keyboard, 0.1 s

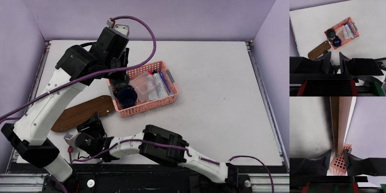R -226 923 442, -37 36 86, -16 -93 33, 46. L -95 606 467, 13 70 70, 98 1 -19, 28. Camera 952, -1 86 52, 100 1 0

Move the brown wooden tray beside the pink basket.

R> a1 w2 x1 L> x1
